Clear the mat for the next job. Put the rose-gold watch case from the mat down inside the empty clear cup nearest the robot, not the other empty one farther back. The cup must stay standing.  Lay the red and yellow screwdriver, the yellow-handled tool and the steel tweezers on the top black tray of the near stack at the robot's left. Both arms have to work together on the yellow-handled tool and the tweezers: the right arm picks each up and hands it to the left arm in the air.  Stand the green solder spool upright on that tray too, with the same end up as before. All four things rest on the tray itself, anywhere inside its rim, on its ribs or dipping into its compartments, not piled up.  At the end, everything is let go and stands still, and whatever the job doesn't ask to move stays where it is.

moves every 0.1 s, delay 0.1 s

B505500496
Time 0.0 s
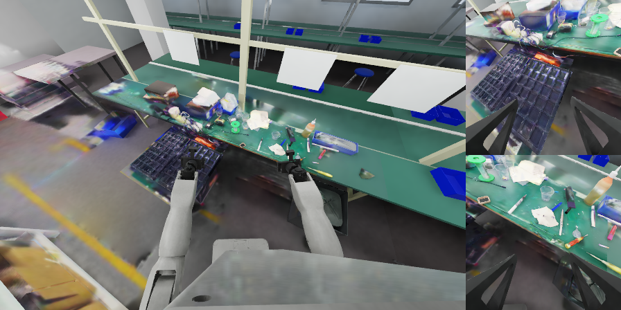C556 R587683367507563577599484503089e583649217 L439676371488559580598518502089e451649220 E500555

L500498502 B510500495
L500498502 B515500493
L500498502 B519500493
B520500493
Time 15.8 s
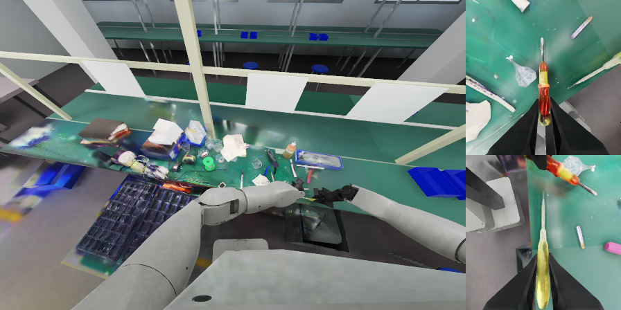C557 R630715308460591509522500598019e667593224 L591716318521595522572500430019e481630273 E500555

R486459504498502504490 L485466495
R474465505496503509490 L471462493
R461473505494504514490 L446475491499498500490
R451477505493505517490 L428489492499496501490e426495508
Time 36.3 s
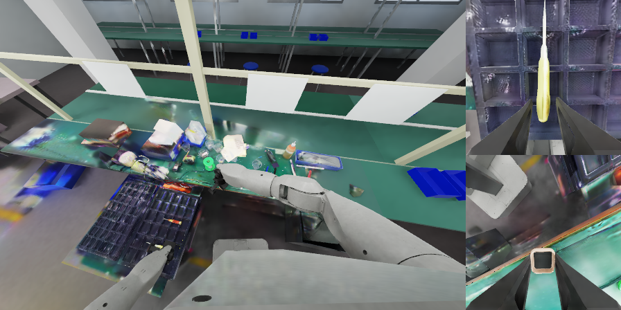C556 R479724333495600492424501565037e564625284 L393756243463593509523500597040e390618178 E500555

R499500502501500501489
R497500502
R498500502
R498500502
R499500502
R499500502
R499500502
R499500502
hold
R499500502
R499501502
R499501502
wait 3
R499495502 L500491500
R499490501 L500480500
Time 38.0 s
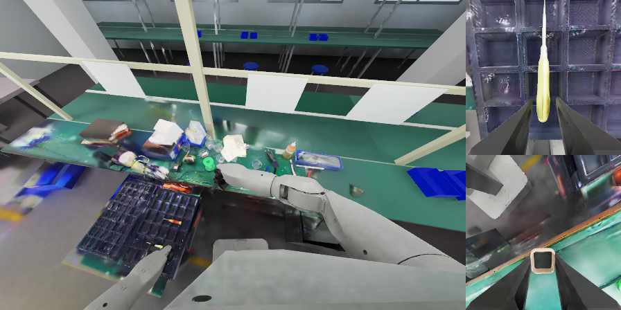C556 R478724333494600493424500565037e565624284 L394756243464593509523499597040e389616178 E500555

R500478501 L501466508500502500540
R503470502 L500457516500503501540
R507460506 L505455536501510502534
R508453508 L509457549503516502515
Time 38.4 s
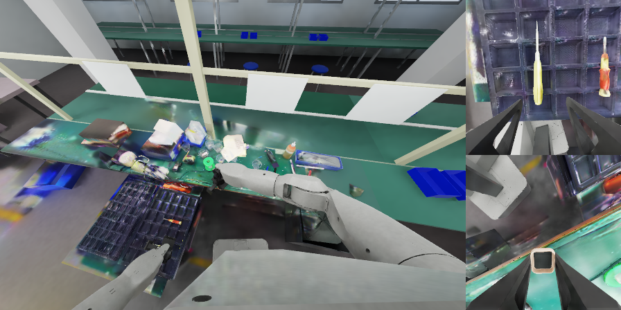C556 R477715331493600493424499564037e570623286 L395740248464593510528501596083e382610180 E500555

R518456515500504501490 L512459561504518502506
R528463520499508503490 L513461563504517502500
R543474525497517507490 L513463565504517503500
R552482527496525510490 L515464564504517502500
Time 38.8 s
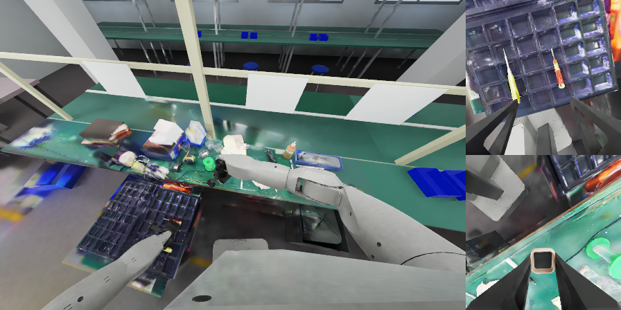C556 R483698338484599493432494573037e583620287 L401725271465591523551498586089e376606189 E500555

R558489528495528512490 L516465564504517502500
R560497524494527512490 L515465565504517503500
R558500523494526512490 L518466564504517502500
R556501522494525512490 L522467564504517502500
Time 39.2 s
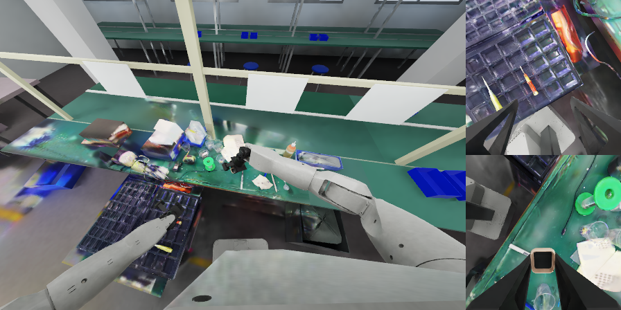C556 R504693352463593499468488594037e600622280 L408712295470589535571496570089e374606200 E500555

R555500524495525512490e527512470 L525468563504517502500
R554499525495525512490e522512472 L528470563504517502500
R552504522494525513490 L534473562504517502500
R552506521493525513490 L537475561504516502500
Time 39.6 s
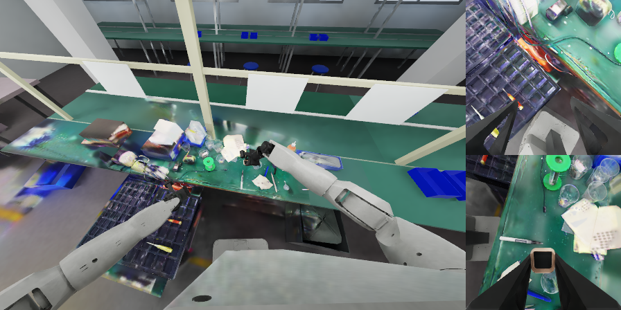C556 R523690365446584512507490599037e610625269 L418701318477586545587497550089e376610211 E500555

R546510517494523512490 L541478560504516501500
R539510516495520510490 L543479560504517501500
R525513509496511506490 L546482559504517501500e529526536
R515516506497504503490 L547484559504517502500e532526537
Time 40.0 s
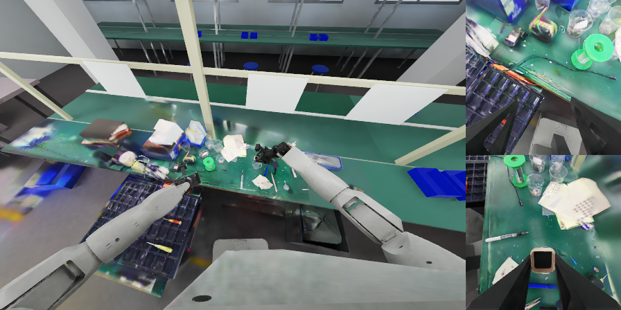C556 R541694373441577524536498593037e613628263 L433693340487584553596499527089e384618225 E500555

R504514503 L548489556504516501500
R498511501 L546492554503516501500
R497510501 L530499547503510501500
R497511500 L519504541502504501500
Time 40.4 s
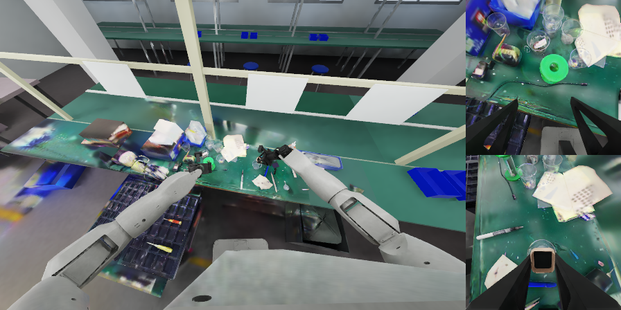C556 R542700374441577524537499593037e612629262 L450691360497582558600499506089e394624238 E500555

R498507500 L509510527e523513516
R498501500 L505515515e518512508
R498498501 L504519507
R499498501 L501519507
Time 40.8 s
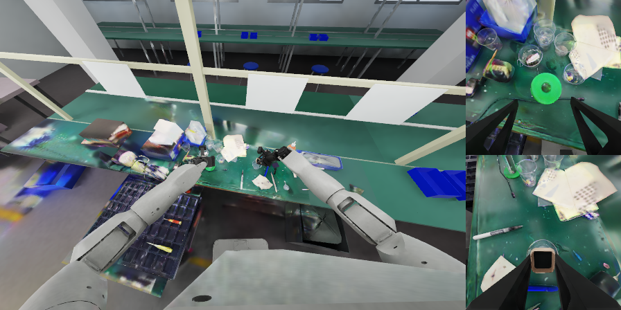C556 R542702373441577524537500593037e610630262 L452696368497581558600500505089e401627245 E500555

R498497501 L499510506
R499497501 L501501505
R499498501 L501497504
L501499502
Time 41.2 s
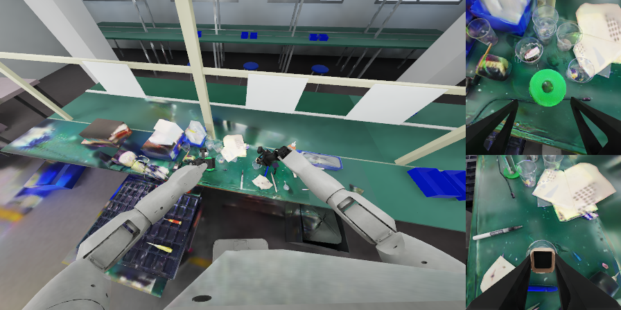C556 R542702374441577524537499593037e610630263 L451699369497582557600500505089e403628245 E500555

hold
hold
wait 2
R498508499 L502506505
R496514498 L503510510
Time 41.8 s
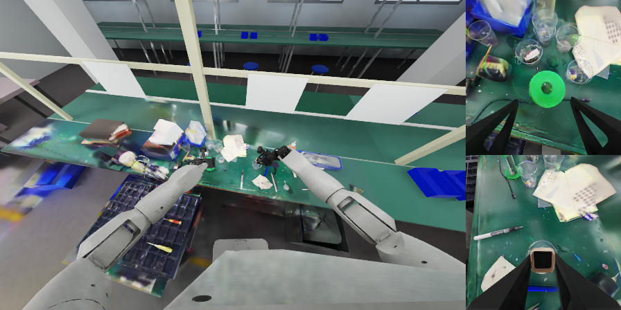C556 R542702374440577524536500593037e609630263 L452699370497582558600500505089e404628246 E500555

R496517498 L503512513
R497516498 L502513511
R499510499 L500509507
R500509500 L500508505
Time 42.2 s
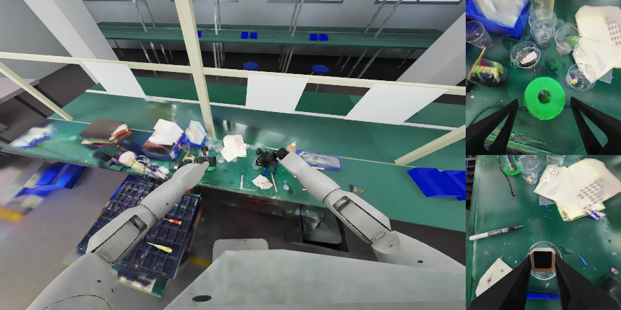C556 R541707373440577523536501593037e607631263 L452703374497582558600500505089e407629249 E500555

R501509500 L499508506
R500510500 L499509506
R499508500 L500507504
R499508500 L500507504
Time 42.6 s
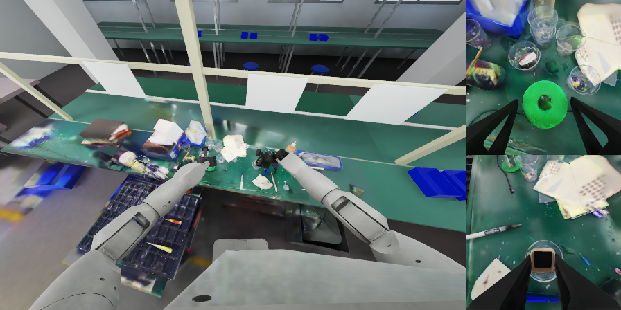C556 R541710373440577523536501593037e606631264 L452705376497582558600500505089e409629251 E500555

R500508501 L499508504
R501509501 L499508505
R501507501 L500506503
R500504500501500500514 L500503501500500500473
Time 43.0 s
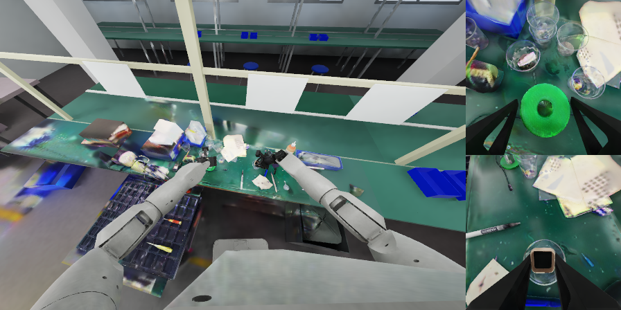C556 R541712373440577523536501593037e605632264 L452707377497582558600500505089e410630252 E500555

R499502500501500500505 L500502500500500500473
L499502500500500500485
R501502500 L499502500500500500486
R501502500 L499502500500500500486
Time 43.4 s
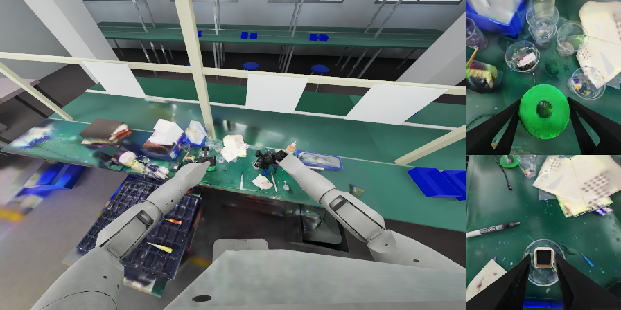C556 R541712373440576523536500593042e605632264 L452707377497582558600500505077e410630252 E500555

R501502500 L499502500
R501502500 L499502500
L499502500
L499502500
hold
hold
L500502500
hold
L500502499
hold
L499502500
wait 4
R500497500500500500490 L500495500
R500492500500500500490 L500489499
R499481500 L499473498
R501474499 L498458499
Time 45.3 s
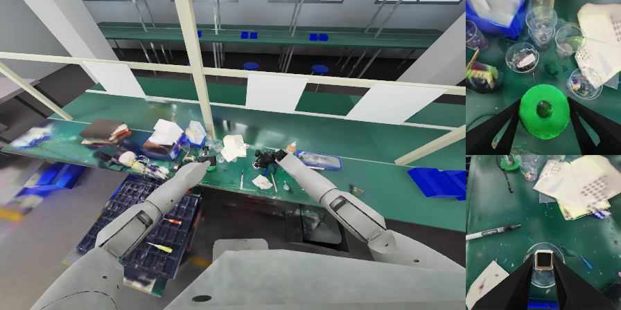C556 R539708373440576524536499593031e607631263 L453704377497582558600500505077e408629251 E500555

R511475490498506499500 L481459485
R519479481497513498500 L467465471
R524493472495519497500 L452483453
R517505474495514498500 L464502463498500503490e472492467
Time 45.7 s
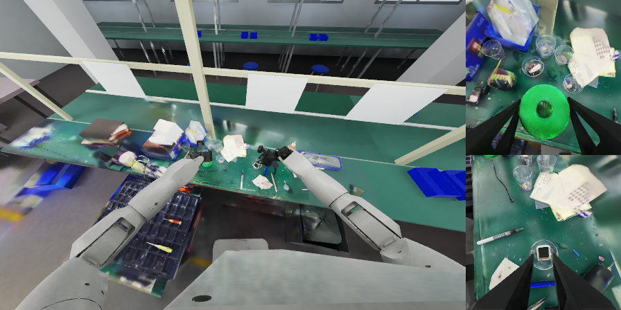C556 R546697371447578532551500586031e613632255 L444686370498580560600499505077e397624244 E500555

R516508470494517498500 L465503461498500503490e473491463
R520504467494525497500 L464499455
R525501462493530496500 L454498446500500501490
R529510454491532495500e481527436 L440502446500498504490
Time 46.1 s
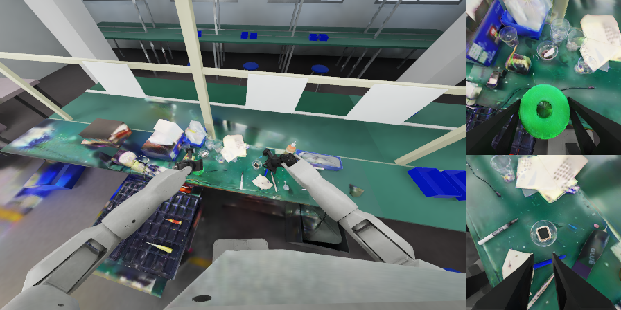C556 R555698363461582541573501569031e616636241 L431687355497580559600500505077e385617229 E500555

R517512461492522497500e483521453 L459504460499499503490e471474467
R518512458492525498500e493513456 L467503461e475473470
R507509471495515500500 L480502473
R513509474495517498500 L472503469
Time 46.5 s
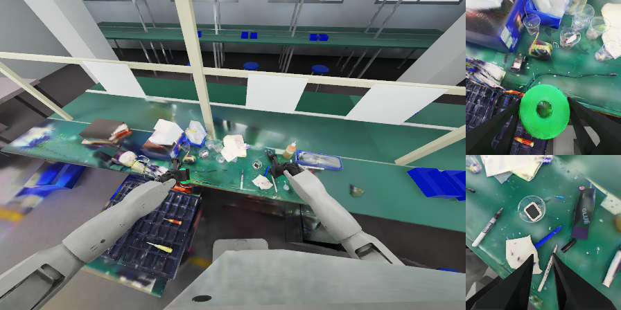C556 R561702350476587542590503544031e614641227 L416688340495581559600502506077e374606217 E500555

R512504486497513498500e519492496 L475505476
R521504481495519496500e515495491 L467505470499499503490
R517503488497513497500 L475504476
R512507487497513499500 L469513469
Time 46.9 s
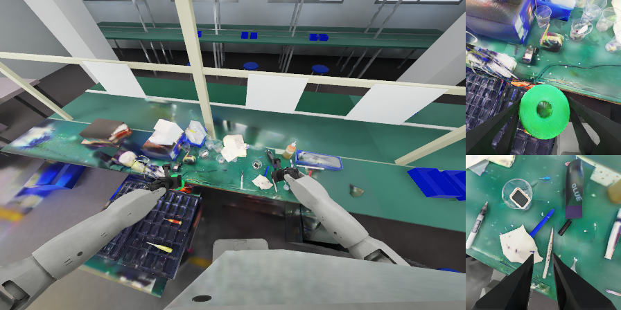C556 R569702345490590543597499524031e617640223 L405689330493581559600504507077e367596211 E500555

R510515482496515499500e490507485 L457523462500499501490
R504521487497509500500e500502495 L451541464499499503490
R500523496 L452555470498499504490
R503518505 L469562485e519538489
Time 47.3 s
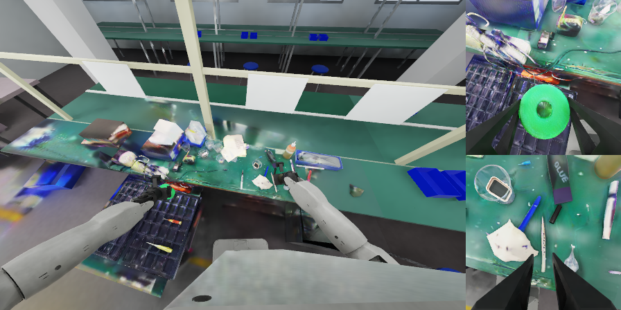C556 R569710339495592540599500512031e616640221 L386703318490580559599506508077e365592207 E500555

R507512510e513493516 L481563495500498500490e528551493
R502510510e515491519 L488559499e529549498
R504510509 L492553500
R508505509 L497535503
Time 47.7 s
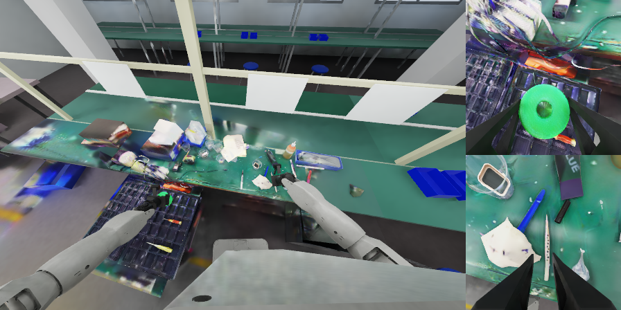C556 R571714343496591541599500511031e619638225 L380726315489581558599507509077e373605205 E500555

R503503503 L500521506
Re514492510 L501513508
Re516490512 L501514506
R506497504 L502510503
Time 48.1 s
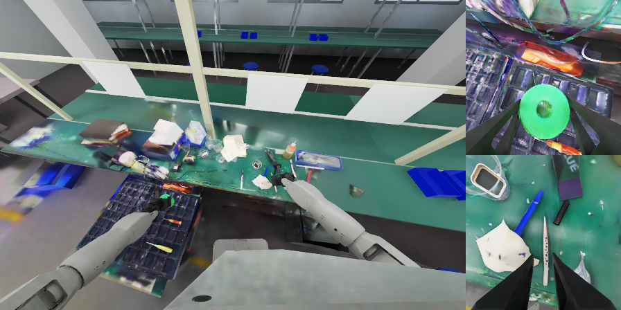C556 R569716341494592540599501512031e621637228 L378733316489580559599507510077e378612206 E500555

R506496506 L505505502
R497502499 L503500503
R495506495 L502498504
R497505496 L502498504
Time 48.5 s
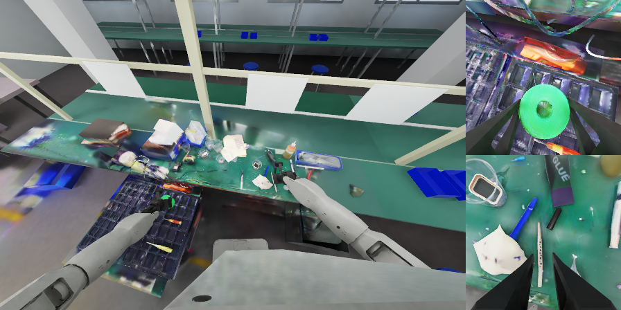C556 R571714344496591541599500512031e622636229 L379735315489581558599506510077e379614207 E500555

L502499503
L501500502
hold
hold
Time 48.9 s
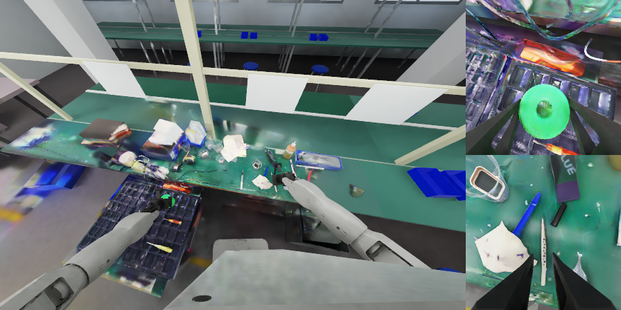C556 R571715343495591541599500511031e623636229 L379734316489580559599506510077e379614207 E500555

hold
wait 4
R500508502 L500507501
R500514503 L500511501
R500511503 L500509501
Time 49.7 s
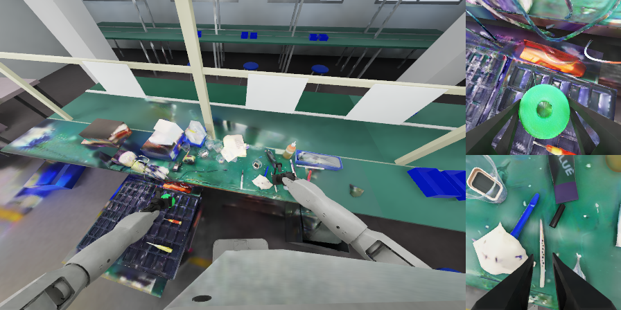C556 R573717344497591541599499511031e623635230 L379735317489580559599506510077e380615207 E500555

R497509503e504496511 L501509499
R495510504e505495513 L500509499
R500507507 L500508500
R506504508 L501507500
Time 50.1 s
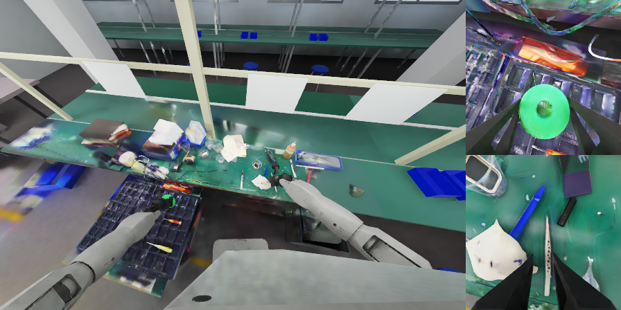C556 R570721344496591540599500511031e623635233 L379738317489580559599506510077e381617208 E500555

R502506505 L500506501
R499508503 L499507500
R499508503e502497510 L499507500
R496507502e503497510 L500507500
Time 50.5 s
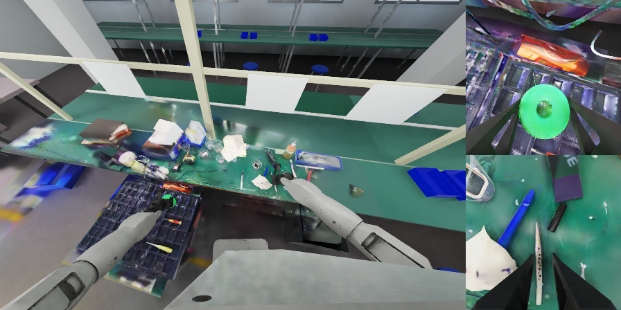C556 R572723346496591541599499511031e623634235 L379740317489580559599506510077e382618209 E500555

R499502503 L501505500
R500500500 L500500500 B500500500
R500500500 L500500500
hold
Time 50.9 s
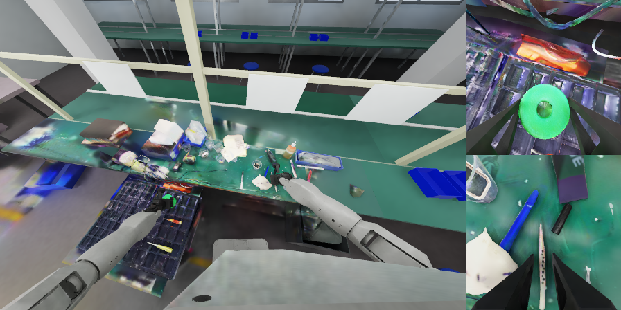C556 R571722347496591541599500511031e623634237 L379740317489580559599506510077e383618209 E500555

L500502499
R500502499 L499502498
R499503499 L499504498
R499504499 L498506496
R498503499500500500469 L499505497500500501514
R499503500500500500469 L499505498500500500514
